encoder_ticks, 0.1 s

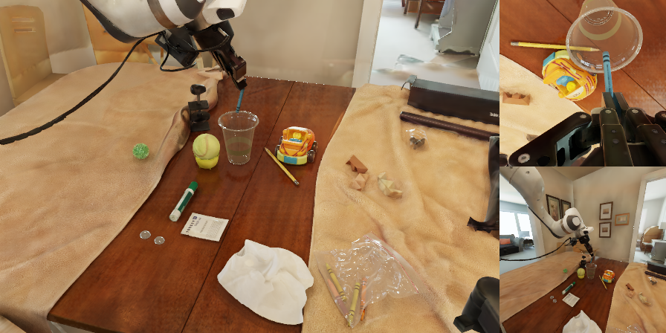R joints 18 22 -15 -112 -20 154 50, 706 18 203, 38 -20 -90, 48 88 1, 7. Camera -34 -444 595, 70 41 -58, 51 -86 0
2248,2297,1878,770,1825,3800,2621,7

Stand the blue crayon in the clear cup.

2271,2314,1851,782,1787,3812,2668,0
